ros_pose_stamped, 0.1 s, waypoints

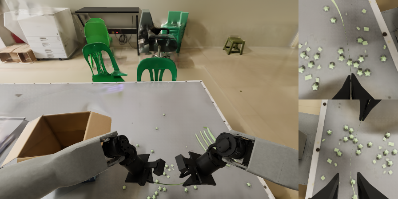R 385 -70 149, -9 53 -84, 99 15 -1, 26. L 396 49 114, -14 -52 -84, -96 28 -1, 2. Base. Camera 157 57 693, 78 0 -63, 0 -100 1
right_pose: {position: {x: 0.3848, y: -0.0700, z: 0.1485}, orientation: {x: -0.626, y: -0.728, z: -0.179, w: 0.217}}
right_gripper: {position: 0.0256}
left_pose: {position: {x: 0.3960, y: 0.0485, z: 0.1140}, orientation: {x: 0.575, y: -0.768, z: 0.172, w: 0.223}}
left_gripper: {position: 0.0016}
base: {forward: 0.0000, left: 0.0000, turn_left: 0.000}

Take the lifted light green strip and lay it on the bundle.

right_pose: {position: {x: 0.3807, y: -0.0686, z: 0.1400}, orientation: {x: -0.626, y: -0.729, z: -0.172, w: 0.219}}
right_gripper: {position: 0.0265}
left_pose: {position: {x: 0.3970, y: 0.0457, z: 0.1147}, orientation: {x: 0.575, y: -0.768, z: 0.172, w: 0.223}}
left_gripper: {position: 0.0000}
base: {forward: -0.0003, left: 0.0000, turn_left: 0.000}
